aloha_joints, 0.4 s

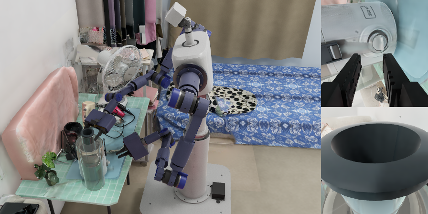R joints -51 118 -147 53 -148 21 -23, 515 315 254, 34 89 -31, 93 -36 0, 82. L joints 61 73 1 -98 45 106 -11, 379 262 91, 84 36 -40, -41 -6 -91, 19. Base. Camera -66 1635 1388, 13 -82 -56, -99 -15 0
[1.064, 1.277, 0.020, -1.709, 0.783, 1.843, -0.193, 0.24, -0.883, 2.063, -2.567, 0.929, -2.584, 0.360, -0.409, 1.00, 0.000, 0.000, 0.000]

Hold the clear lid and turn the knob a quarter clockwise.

[1.064, 1.276, 0.020, -1.709, 0.783, 1.843, -0.195, 0.25, -0.955, 1.947, -2.561, 1.269, -2.723, 0.561, -0.267, 1.00, 0.000, 0.000, 0.000]
